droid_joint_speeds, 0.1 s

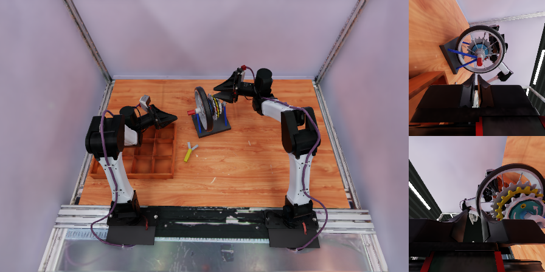R joints 14 124 85 41 -66 93, 451 -17 230, 17 99 1, -4 2 -100, 36. L joints 5 117 45 68 64 -79, 400 168 120, 51 -86 -3, -9 -9 99, 8. Camera -181 8 936, 51 3 -86, 2 -100 -2

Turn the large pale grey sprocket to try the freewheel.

[-0.05, -0.40, -0.63, -0.23, 0.10, -0.34, 0.29, -0.13, -0.23, 0.07, -0.20, -0.21, -0.18, 0.59]
